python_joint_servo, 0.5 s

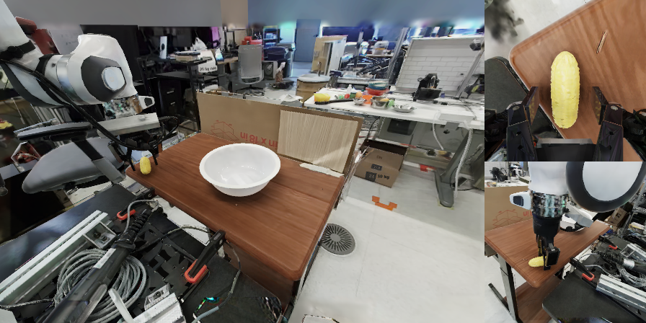R joints 24 20 6 -142 -8 162 -27, 399 244 17, 0 0 -100, 90 -43 0, 62. Camera 191 -332 349, 65 54 -54, 62 -79 -4
arm.servo_j([0.416, 0.351, 0.110, -2.486, -0.131, 2.830, -0.478])
arm.gripper.move(0.062)

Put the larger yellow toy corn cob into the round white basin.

arm.servo_j([0.417, 0.352, 0.108, -2.485, -0.131, 2.830, -0.477])
arm.gripper.move(0.017)
